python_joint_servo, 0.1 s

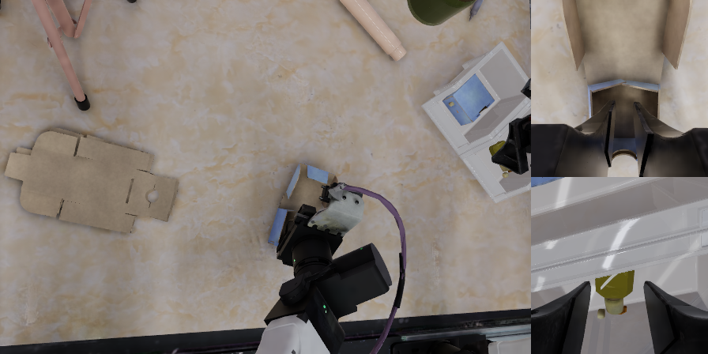R joints -23 119 91 -50 -13 -47, 393 -459 31, 26 14 -96, 42 -91 -2, 55. L joints -60 107 63 -15 -25 -34, 255 -21 23, 60 -19 -78, -31 -95 -1, 21. Camera 302 199 703, 5 -24 -97, -1 -97 24
right.servo_j([-0.400, 2.082, 1.590, -0.879, -0.225, -0.816])
right.gripper.move(0.055)
left.servo_j([-1.050, 1.864, 1.094, -0.262, -0.444, -0.602])
left.gripper.move(0.021)

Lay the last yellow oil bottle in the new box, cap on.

right.servo_j([-0.398, 2.084, 1.560, -0.853, -0.233, -0.830])
left.gripper.move(0.020)
